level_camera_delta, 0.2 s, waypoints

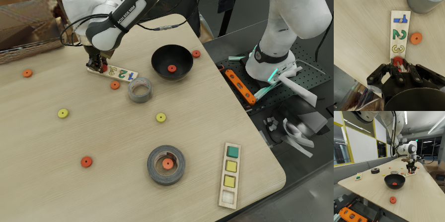R -273 769 605, 1 100 0, -31 0 -95, 36. Camera 795, 0 89 46, 100 0 0

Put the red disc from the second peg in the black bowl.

R508482501500500500464
